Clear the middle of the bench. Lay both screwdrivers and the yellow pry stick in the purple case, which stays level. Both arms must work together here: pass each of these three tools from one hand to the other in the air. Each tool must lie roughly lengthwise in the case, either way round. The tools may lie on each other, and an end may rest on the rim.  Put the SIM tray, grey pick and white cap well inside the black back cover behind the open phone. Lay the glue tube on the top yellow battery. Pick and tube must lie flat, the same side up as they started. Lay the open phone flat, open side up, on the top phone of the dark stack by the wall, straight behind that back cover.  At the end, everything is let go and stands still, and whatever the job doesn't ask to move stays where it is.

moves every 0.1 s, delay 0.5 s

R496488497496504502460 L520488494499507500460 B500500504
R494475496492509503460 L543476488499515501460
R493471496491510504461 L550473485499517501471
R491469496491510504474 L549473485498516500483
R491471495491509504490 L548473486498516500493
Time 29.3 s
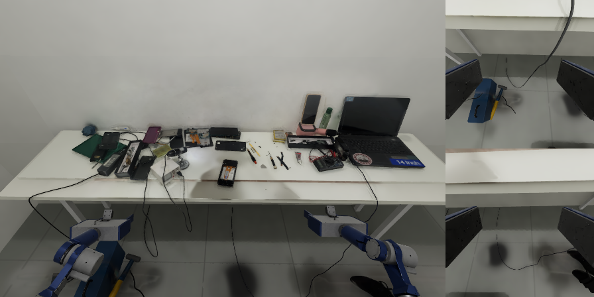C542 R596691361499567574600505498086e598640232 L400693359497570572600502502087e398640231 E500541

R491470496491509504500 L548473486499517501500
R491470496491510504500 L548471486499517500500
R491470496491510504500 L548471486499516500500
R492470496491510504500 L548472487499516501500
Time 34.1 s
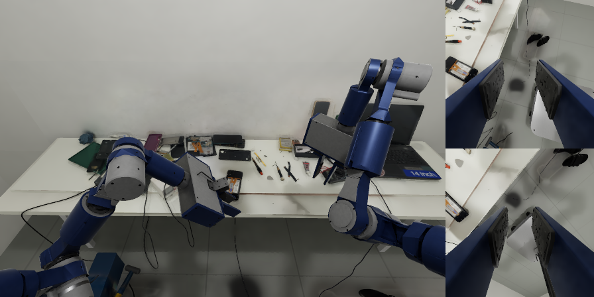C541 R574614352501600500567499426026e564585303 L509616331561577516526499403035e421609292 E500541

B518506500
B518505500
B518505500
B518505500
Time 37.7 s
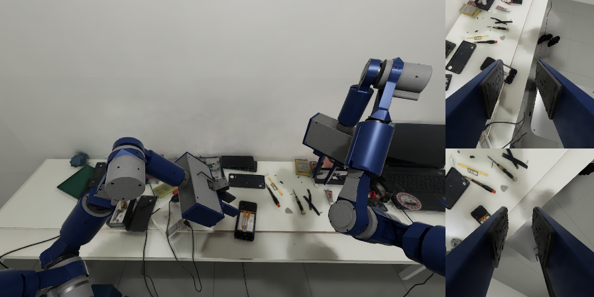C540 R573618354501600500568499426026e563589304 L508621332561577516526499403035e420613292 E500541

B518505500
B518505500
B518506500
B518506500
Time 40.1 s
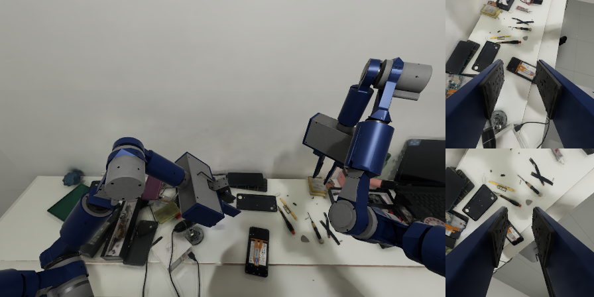C541 R572621357501600500568499426026e563592308 L508623336561577516526499403035e420616296 E500541

B518506500
B518505500
B518505500
B518505500
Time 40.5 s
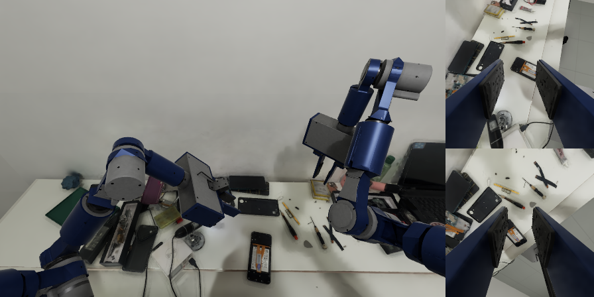C541 R572619355501600500567499426026e563591305 L508622334561577516526499403035e420615294 E500541

B518505500
B518506500
B518506500
B518506500
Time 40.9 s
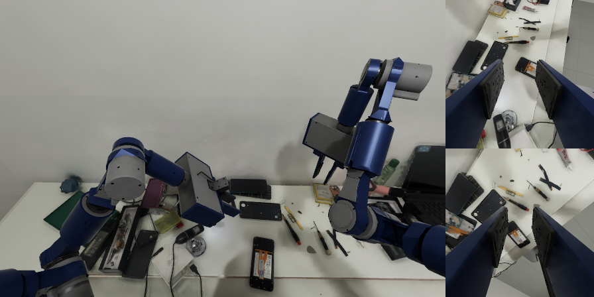C541 R570617352501600500567499426026e561588303 L506619331561577516526499403035e418612292 E500541

B518505500
B518505500
B518505500
B518505500
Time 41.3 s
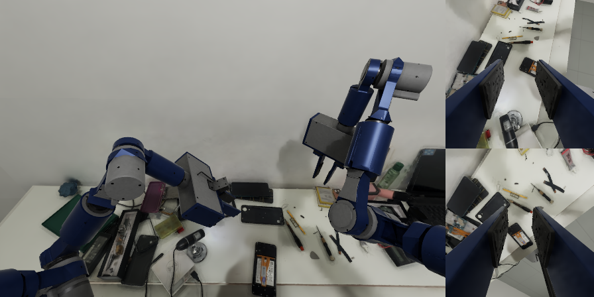C541 R571622354501600500568499426026e562593304 L507624333561577516526499403035e419617293 E500541

B518506500
B518506500
B518506500
B518505500
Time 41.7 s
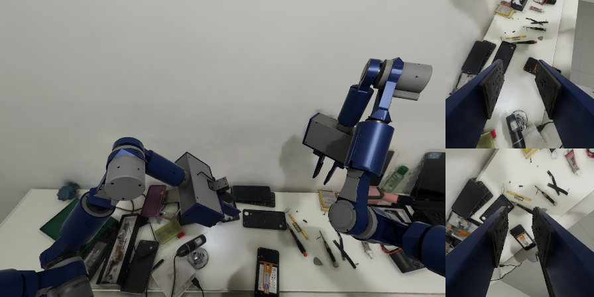C541 R572619354501600500567499426026e562590304 L507622333561577515525499403035e419615294 E500541

B518505500
B518505500
B518505500
B518506500
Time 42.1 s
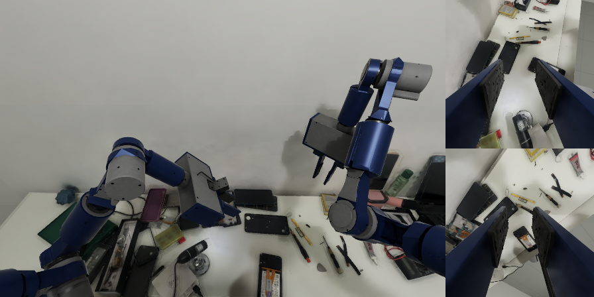C541 R572619353501600500567499426026e563590304 L508621332561577516526499403035e420614293 E500541

B518506500
B518506500
B519505500
B514504500
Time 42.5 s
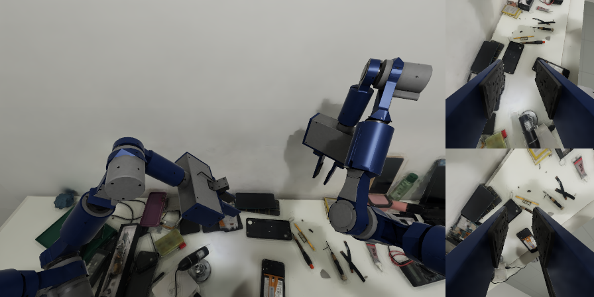C541 R572619354501600500568499426026e562590305 L507621333561577516526499403035e420614293 E500541

B509503500
hold
hold
hold
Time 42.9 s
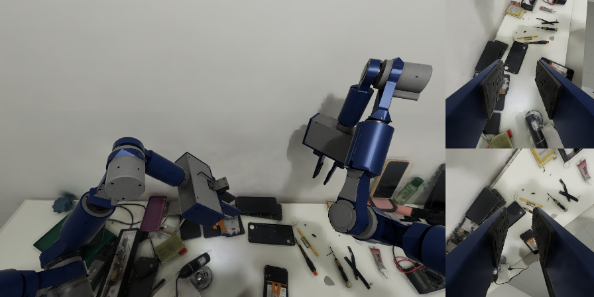C541 R568621356501600500567499426026e559592306 L504624335561577516525499403035e416616296 E500541

hold
R501508503e502503499
R505529509500500498500e508516495
R508556514500499496500e515531488
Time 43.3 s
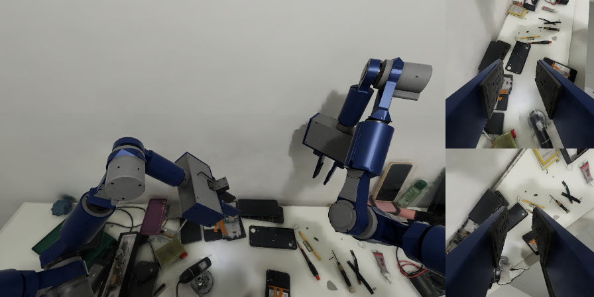C541 R571622355501600500567499426026e561594305 L506624334561577515525499403035e418617295 E500541

R508578513501498497500e520542481
R504591507e523546474
R499597496499500501500e524545469
R495589487499500503500e522538469
R496572483498501503500e518530472
R497545486498502502500e511517483
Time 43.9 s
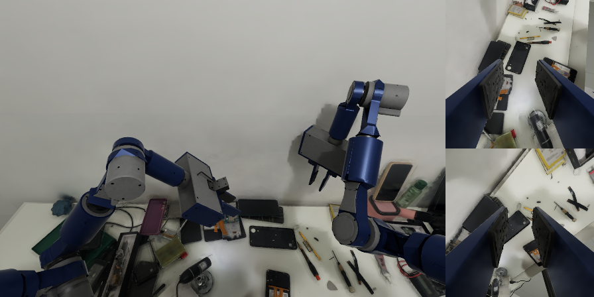C541 R573639359504600501567498426025e565602301 L506624334561577515525499403035e418617295 E500541

R499517493e504507493
R500503499
hold
hold
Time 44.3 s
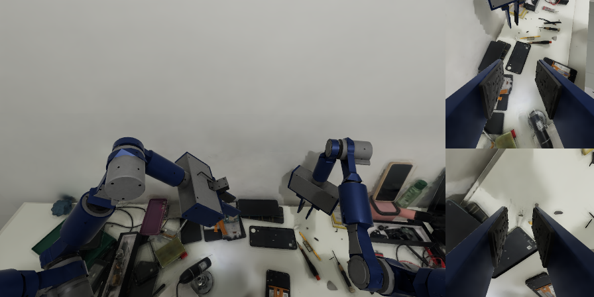C541 R572678357502600500567498426025e574619290 L506624334561577515525499403035e418617295 E500541

hold
R498501500500501500500
R497502500500503500500
R497502501501503501500
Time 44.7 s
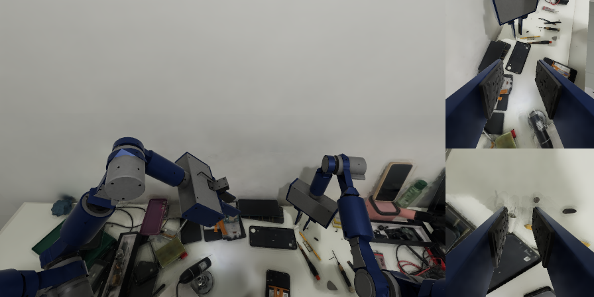C541 R572686353501600498566498425025e576623286 L506624334561577515525499403035e418617295 E500541

R497503501500503500500
R497503500500503500500
R497503500500503500500
R497503500500504500500
R497503500500503500500
R497503500500503500500
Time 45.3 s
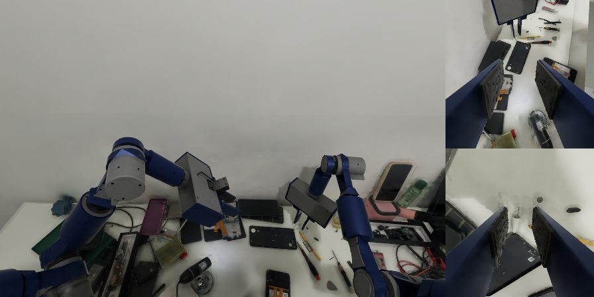C541 R571686354501600499564499423025e576623286 L506624334561577515525499403035e418617295 E500541

R497503500500503500500
R497503500500503500500
R497503500500504500500
R497503500500504500500
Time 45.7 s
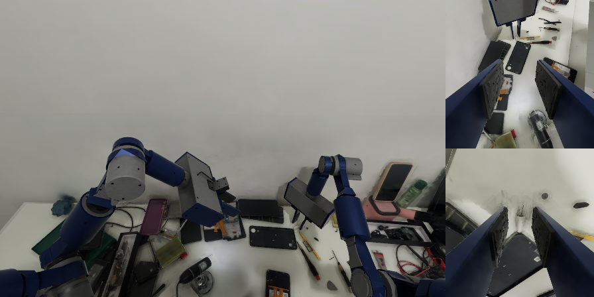C541 R569687355501600499560499420025e574622286 L506624334561577515525499403035e418617295 E500541

R497503500500503500500
R498503500
R499504500
R500504500
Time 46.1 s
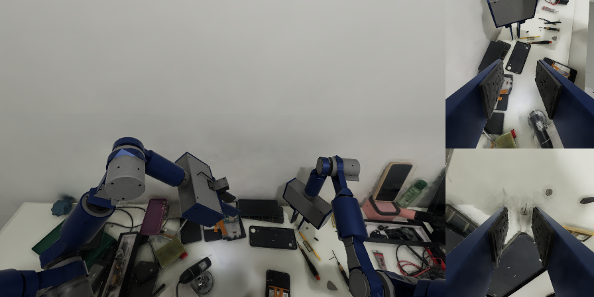C541 R568688355501600500555499417025e573622286 L506624334561577515525499403035e418617295 E500541

R500504500
R500504500
R500504500
R500500500
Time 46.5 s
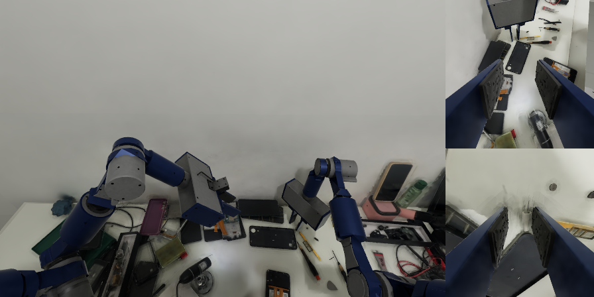C541 R567689355501600500552499415025e572622285 L506624334561577515525499403035e418617295 E500541

R500500500
R500501499
R500499499
R500499499
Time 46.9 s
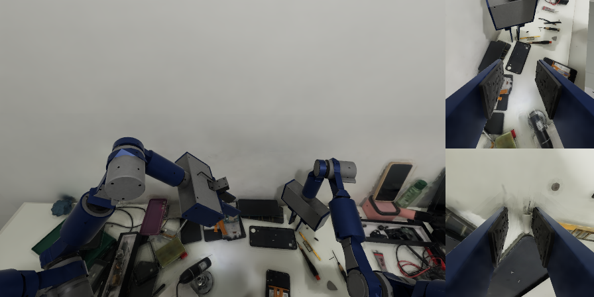C541 R567690355501600500552499415025e572622285 L506624334561577515525499403035e418617295 E500541

hold
hold
R500500500
R501500501
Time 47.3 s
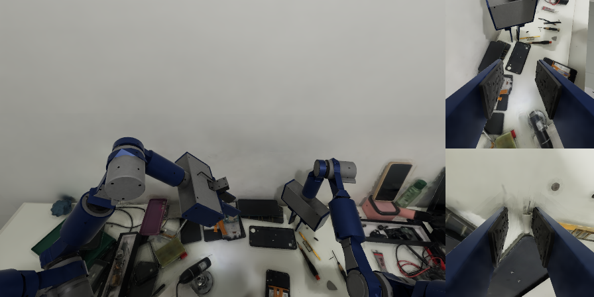C541 R567690355500600500552500415025e572622285 L506624334561577515525499403035e418617295 E500541

R501500501499500500482
R500500501499500500482
R500499500500500500495
hold
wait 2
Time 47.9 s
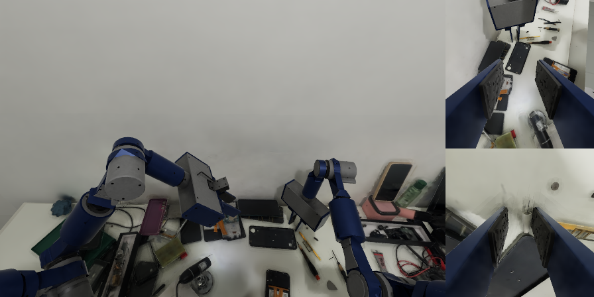C541 R567690355500600499552499415019e572622285 L506624334561577515525499403035e418617295 E500541

R500495501
R500490500
R500486500
R500483500
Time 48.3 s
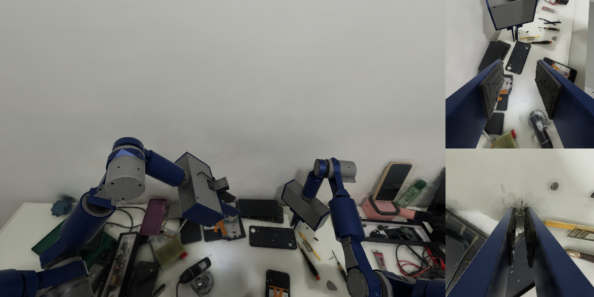C541 R567690355500600499552499415008e572622286 L506624334561577515525499403035e418617295 E500541

R482478496500492500500
R464474491500484500500
R459473489500482500500
R459474489500481500500
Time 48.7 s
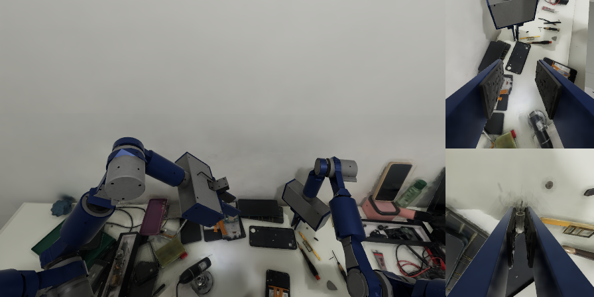C541 R567688354500600498552498415008e572622286 L506624334561577515525499403035e418617295 E500541

R459474489500481501500
R459473489500482501500
R477484494501490500500
R494496499
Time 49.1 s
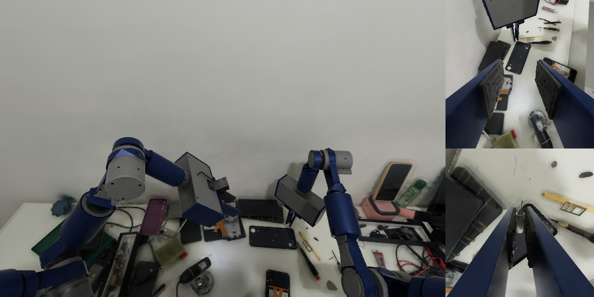C541 R558679352501600498564498423008e568620286 L506624334561577515525499403035e418617295 E500541

hold
hold
hold
R498505499500497500500
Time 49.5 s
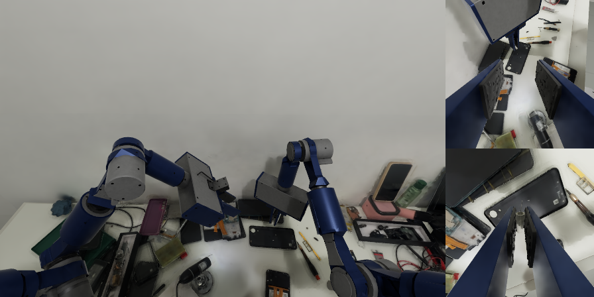C541 R541668348501600498582499443008e562617287 L506624334561577515525499403035e418617295 E500541

R495511498500495500500
R494513498499495500500
R494512498499494500500
R495511498500494500500
R495512498500495500500
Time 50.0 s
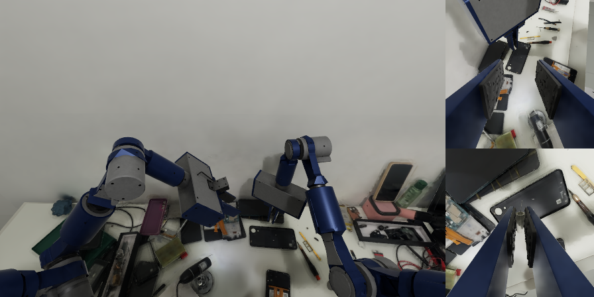C541 R540667348501600500583499444008e562616287 L506624334561577515525499403035e418617295 E500541

R495512498500495500500
R494512498500494500500
R494513498500494500500
R495512498500494500500
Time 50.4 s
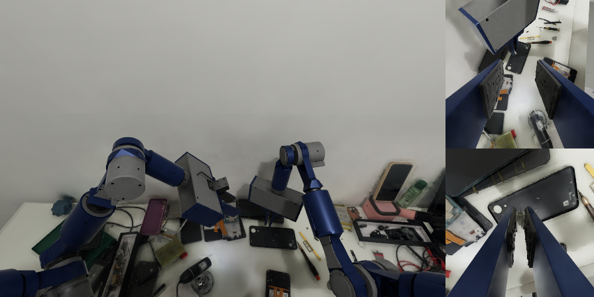C541 R538672347501600499587499451008e562617286 L506624334561577515525499403035e418617295 E500541

R495511499500494500500
R494512499500495500500
R494512498500495500500
R494512498500494500500
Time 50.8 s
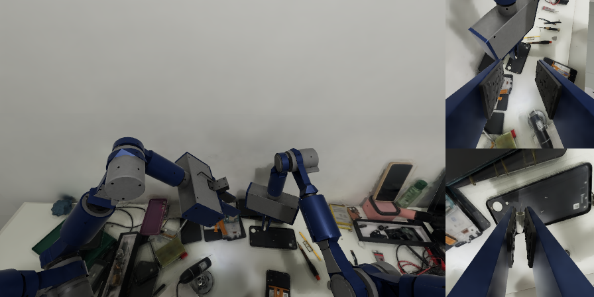C541 R536677347501600499591499459008e562618285 L506624334561577515525499403035e418617295 E500541

R495511498500494500500
R497510499
R499510500
R500507500
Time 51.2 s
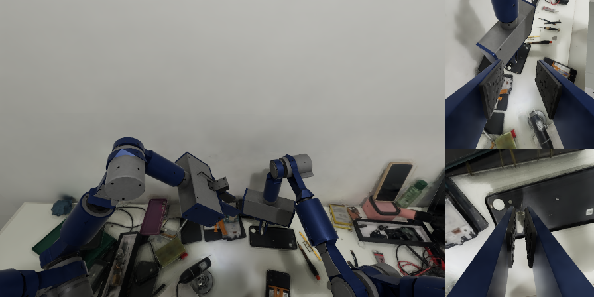C541 R534683346501600499594498467008e562619284 L506624334561577515525499403035e418617295 E500541

R500505500
R500503500500500500510
R500500500500500500510
hold
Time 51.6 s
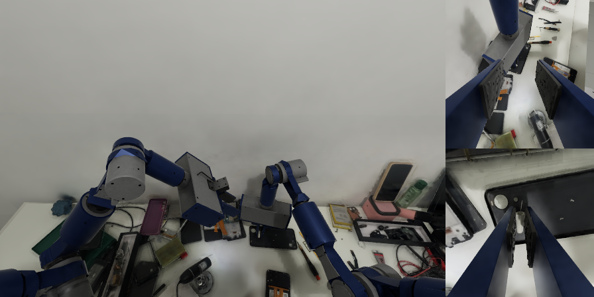C541 R532687345501600499596498473008e562620283 L506624334561577515525499403035e418617295 E500541

hold
hold
hold
R500487500
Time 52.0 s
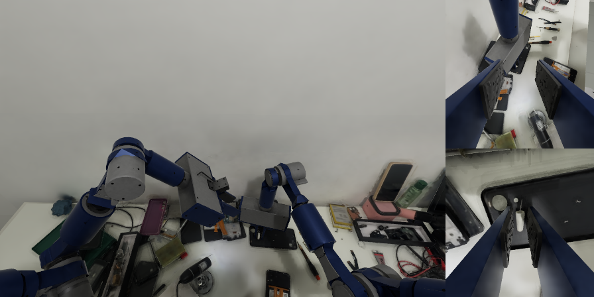C541 R532689345501600499596498473016e562620283 L506624334561577515525499403035e418617295 E500541

R500474500
R515466496503507498532
R531461494506514495532
R536459494508516494510
R535462490507516494500
R519478495504509497500
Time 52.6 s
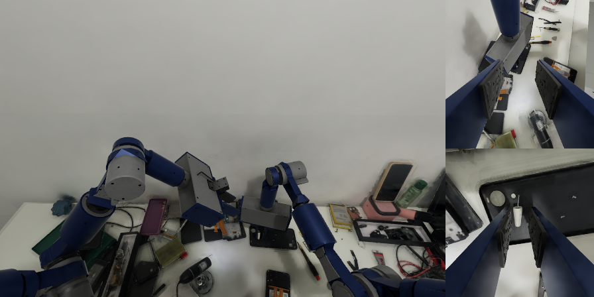C541 R532687344502600498596498473018e563620283 L506624334561577515525499403035e418617295 E500541

R504495499
hold
hold
hold
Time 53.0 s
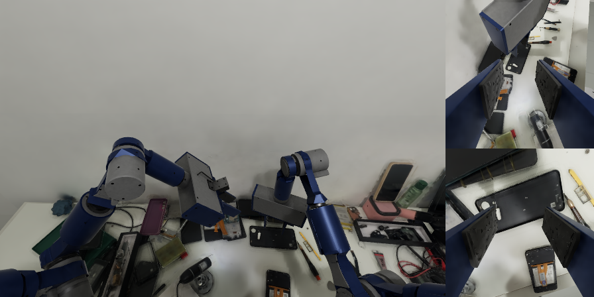C541 R544669343509599507589495455050e565622281 L506624334561577515525499403035e418617295 E500541

R503503500500503499500e500501499
R512509499502509496500e502504494
R523517497504516493500e505510487
R531523494506522492500e508513482
R536525492509525491500e510515478
R538524489510525490500e510515475
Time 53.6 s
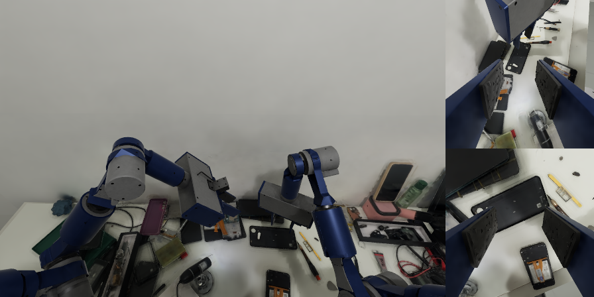C541 R547665342511599508586495449050e566624280 L506624334561577515525499403035e418617295 E500541

R537520489510523490500e509513476
R532516490510519491500e508511478
R524511492509514493500e506508482
R514507495506508496500e504505489
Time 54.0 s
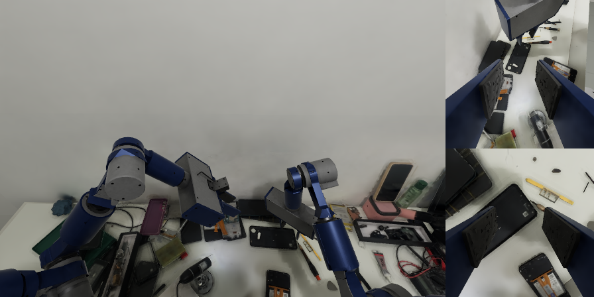C541 R558673340524596511568491427050e568627274 L506624334561577515525499403035e418617295 E500541

R505502498502503499500e502502496
hold
hold
hold
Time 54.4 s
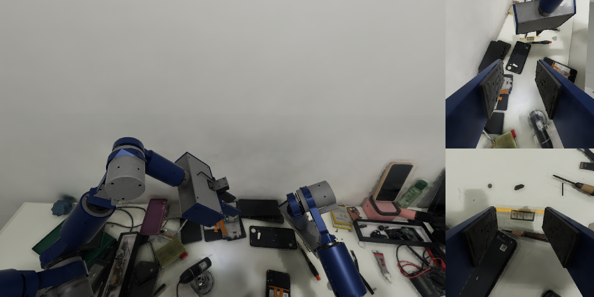C541 R573681336541590515540497408050e572633265 L506624334561577515525499403035e418617295 E500541

hold
R500502500
R501504501
R501504501
